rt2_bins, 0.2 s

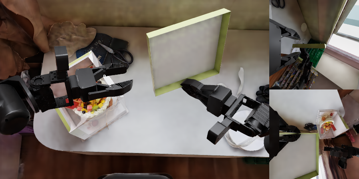R 403 -178 280, 60 71 -37, 40 13 91, 2. L 398 12 377, 25 -95 -19, -86 -30 41, 56. Camera 164 -3 992, 30 -1 -95, -2 -100 0

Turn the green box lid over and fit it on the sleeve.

0 128 128 127 128 129 128 255 131 117 128 127 130 128 104
